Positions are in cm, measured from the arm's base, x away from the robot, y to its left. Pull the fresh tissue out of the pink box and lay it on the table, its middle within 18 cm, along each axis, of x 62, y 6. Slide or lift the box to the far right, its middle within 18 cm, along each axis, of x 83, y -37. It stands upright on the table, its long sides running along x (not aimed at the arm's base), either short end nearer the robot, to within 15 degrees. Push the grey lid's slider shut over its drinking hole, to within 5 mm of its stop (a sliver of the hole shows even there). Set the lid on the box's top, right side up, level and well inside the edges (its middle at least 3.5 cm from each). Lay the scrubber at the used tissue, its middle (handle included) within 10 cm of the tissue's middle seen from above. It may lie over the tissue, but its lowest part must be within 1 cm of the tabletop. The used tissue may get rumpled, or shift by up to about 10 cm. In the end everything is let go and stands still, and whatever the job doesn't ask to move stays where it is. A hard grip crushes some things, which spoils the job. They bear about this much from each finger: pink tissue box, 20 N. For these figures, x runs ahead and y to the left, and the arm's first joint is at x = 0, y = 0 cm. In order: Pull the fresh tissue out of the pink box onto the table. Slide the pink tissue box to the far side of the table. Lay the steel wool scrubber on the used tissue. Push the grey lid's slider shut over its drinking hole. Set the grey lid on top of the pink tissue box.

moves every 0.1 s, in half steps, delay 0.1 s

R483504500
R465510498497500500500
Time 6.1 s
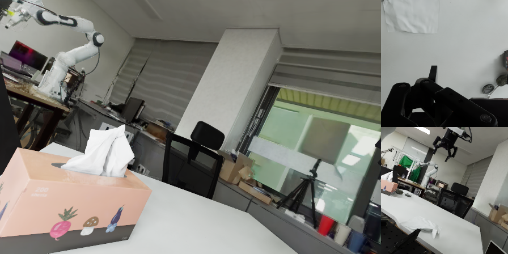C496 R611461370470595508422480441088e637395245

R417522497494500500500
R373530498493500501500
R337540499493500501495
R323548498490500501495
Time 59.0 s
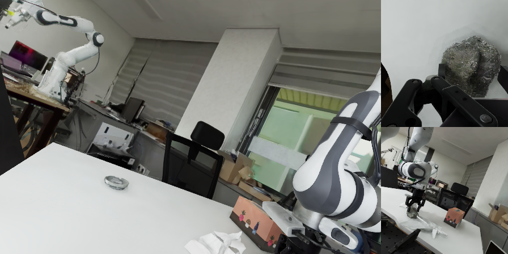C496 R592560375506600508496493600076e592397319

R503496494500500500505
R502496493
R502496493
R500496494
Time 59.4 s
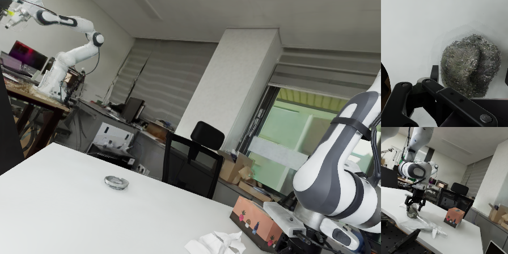C496 R592560374505600508496493600085e592397320

R499494496
R499494499
R497494500
R500496500
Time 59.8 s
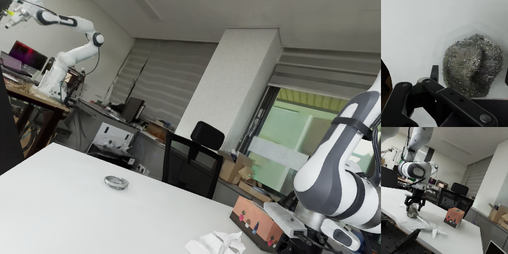C496 R592560374505600508496493600085e592397319

hold
hold
hold
hold
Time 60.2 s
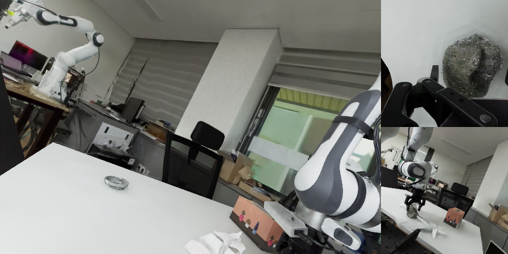C496 R592559374505600508496492600085e592397319

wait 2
R499480499
R499460499
R493410498
R486366497
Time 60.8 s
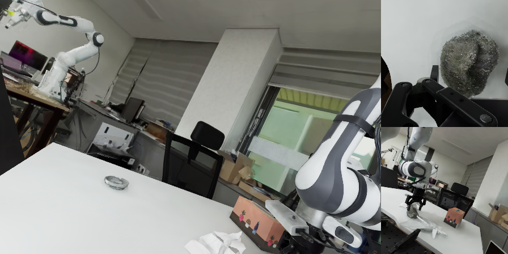C496 R593557375507599509496492600085e593395316

R452350505501484501500e631428368
R421346507503468503500e648440379
R382362522507448499500e612460414
R359382541510436496500
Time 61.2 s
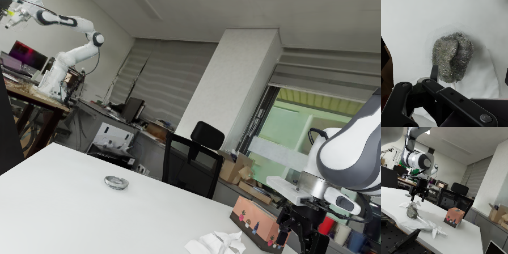C496 R586540377506599510485491598085e601388302

R346412560514428492500
R345440569514422486500
R347466578517418480485
R349486582517416478485
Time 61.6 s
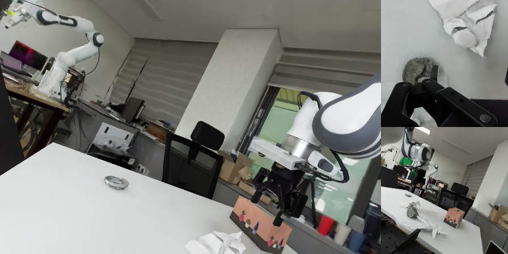C496 R562525382500598519452484586084e607385296

R347506587517418478475
R343522591517416480485
R339532595519416482474
R336538595519416482482
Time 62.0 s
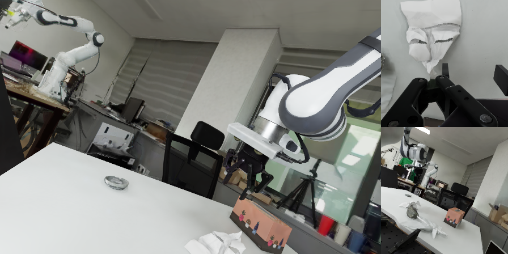C496 R540521390497596526420482557060e594388299

R336542598520416483473
R334542596519416485479
R333544598519416485476
R330544595517416486486
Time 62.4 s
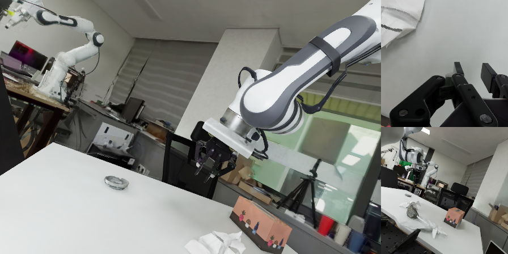C496 R516523400491594532403484517031e580396306

R329550593516418488474
R324556592517418489483
R324570592514424489483
R323582590513428490490
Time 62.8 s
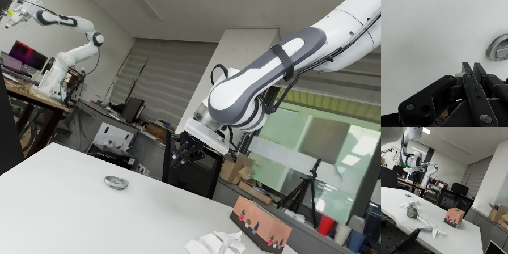C496 R493526410482592535404491475007e570406316

R330596589511438492500
R337604588509444492500
R359602581507454493500
R378594576507462493500e448682567
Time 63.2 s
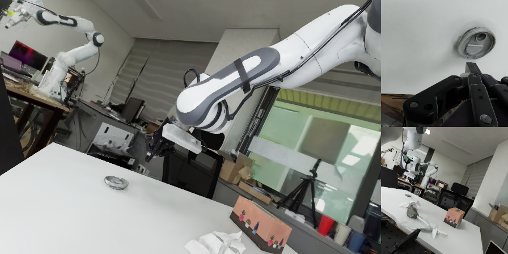C496 R470534418475591533416496446000e562423326

R411576564507474496500e461654549
R434562553506480497500
R458546537501488499500
R476534526500494500500
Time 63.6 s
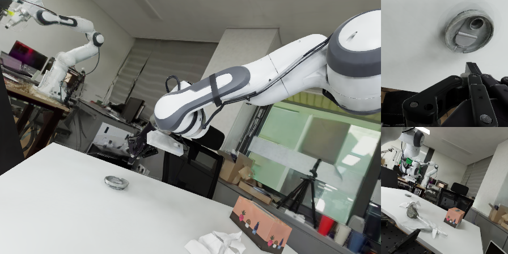C496 R458542424472590532424500435000e557439332

R488528520
R495524515
R500526511
R501526510
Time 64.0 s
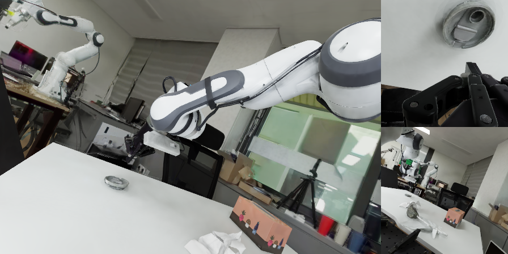C496 R455543426471590532425500434000e556443333

R501524510
R500516508
R497508506
hold
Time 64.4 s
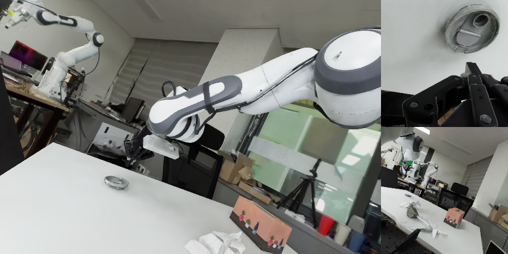C496 R456546427471591531425499434000e556446335

R496494499
R500494497
R503496497
R503498497
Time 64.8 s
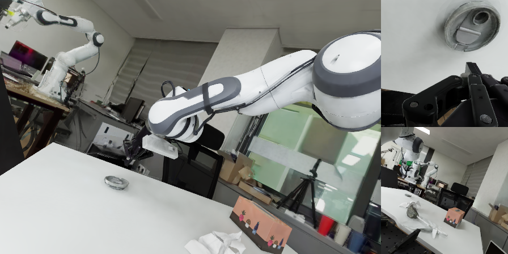C496 R455546427471590531426499433000e556447335

R504500496
R504500496
R504498496
R504500496
R504498496
R504500496
R504498496
R503498497
R503498497
R501496499
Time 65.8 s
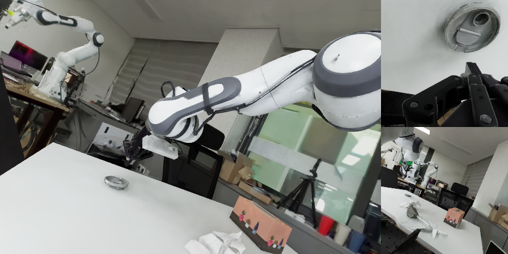C496 R455547427471591531426499433000e556447335

R501496499
hold
hold
hold
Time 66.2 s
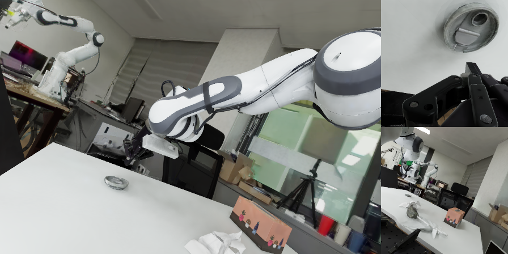C496 R455546427471591531425499433000e556447335

hold
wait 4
R491530508501492501500
R486558514501484501500
R480570517503480503500
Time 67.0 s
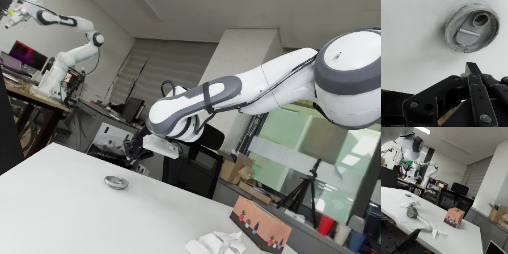C496 R456547426472591531426500433000e556447335

R476580521501482504500
R474580525503486506500
R476564526503490509500
R477548525503494509500
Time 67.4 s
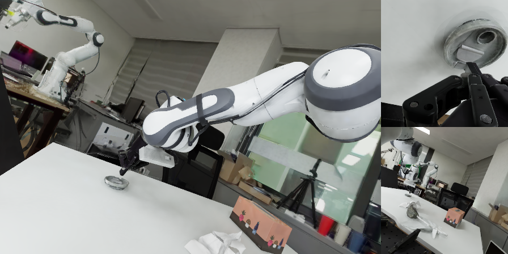C496 R455557426472591529430501428000e555455336

R478536524503494509500
R480530522503496509500
R483530520503496509500
R486536517501496507500
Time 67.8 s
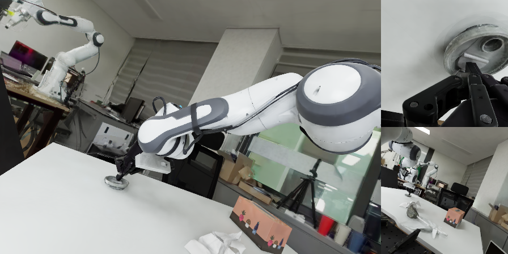C496 R454562427471591530431501428000e555461336

R494536500501496507500
R503536486500496506500
R510536470500496506500
R521536458
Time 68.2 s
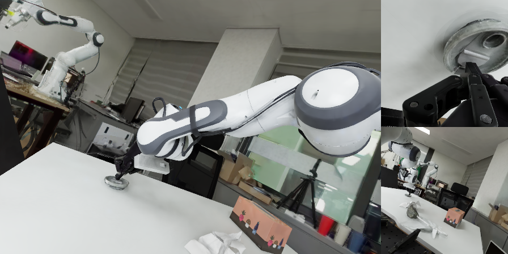C496 R453562428469590531431501428000e555462336

R526536450
R529536444494498497500
R531536445493500496500
R528536454493500496500
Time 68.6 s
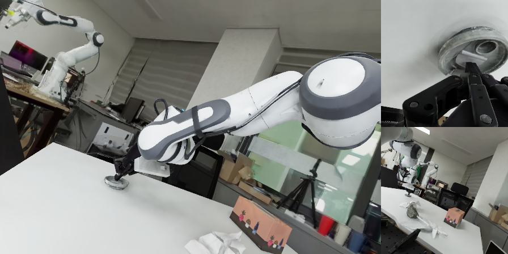C496 R454562425466589532432501427000e555457336

R528536459494500497500
R528536462494500497500
R526534464
R529534464496500496500
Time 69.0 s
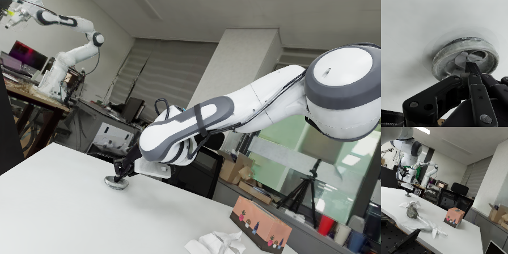C496 R455562421466589531432500426000e555453336

R526534466
R525536471
R522536476
R519534482
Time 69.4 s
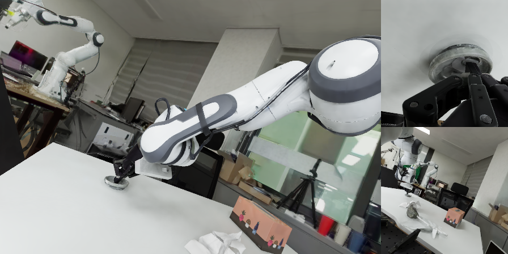C496 R456562419467589531433500426001e555450335

R519534485
R517534486
R517534486
R516534488
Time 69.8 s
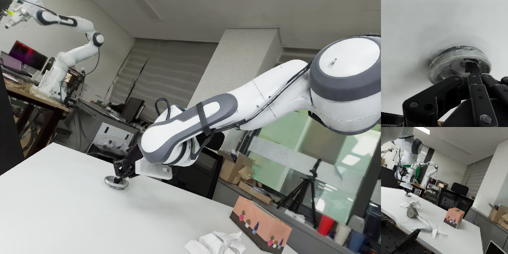C496 R456562418467589531433500426000e555449335

R516534488
R507508493
R501482499
R501466499
R501448499
R510454510496504499514
R520468517496506499506
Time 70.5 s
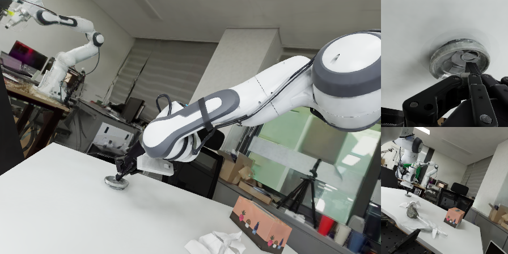C496 R456558419467589531432501426002e556447334

R529488527496510499512
R532504533496510499500
R528510532496510499507
R518510522494506500500
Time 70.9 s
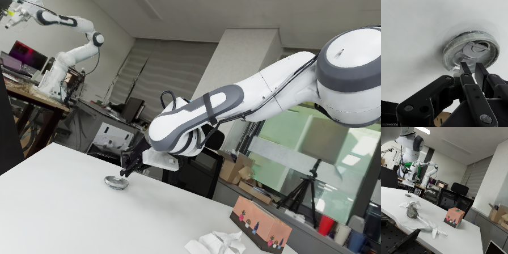C496 R460554422470590532430501429016e557445335

R510508519496506501508
R505508517496506501508
R504508518496506501506
R504508521496506501500
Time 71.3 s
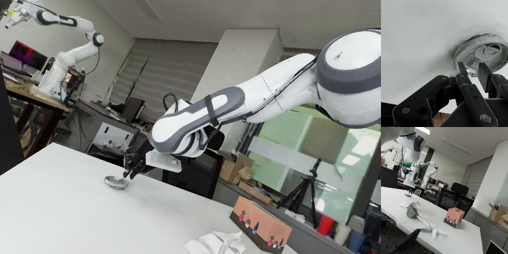C496 R462555425472590532428502431024e557445336

R504508524497506503500
R502508526497506503500
R498508521
R494508517
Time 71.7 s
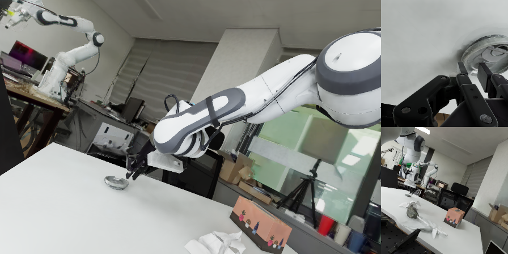C496 R465555426473591532426502433023e558445336

R490508513
R487508513
R487506513
R487504510
